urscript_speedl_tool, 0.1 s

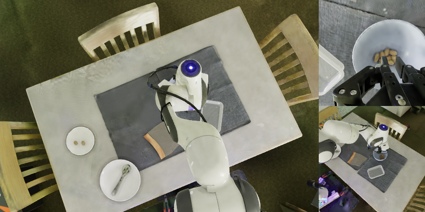R 105 1190 253, 0 100 0, -60 0 80, 20. Camera 1294, 0 99 14, 100 0 0

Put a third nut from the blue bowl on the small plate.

speedl(in_tool([0.037, 0.014, 0.106, 0.00, 0.00, 0.21]), a=5)
rq_move(200)
